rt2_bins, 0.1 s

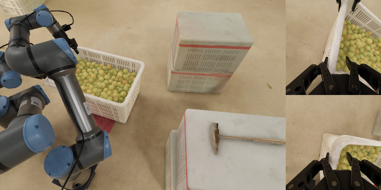R 524 309 277, 5 -42 -90, 45 -80 40, 56. L 306 249 281, 52 -13 -84, 45 -80 40, 56. Camera 42 -585 1073, 48 32 -82, 56 -83 0

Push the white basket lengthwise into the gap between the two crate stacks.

0 129 127 129 128 128 128 91 128 128 128 128 128 128 91
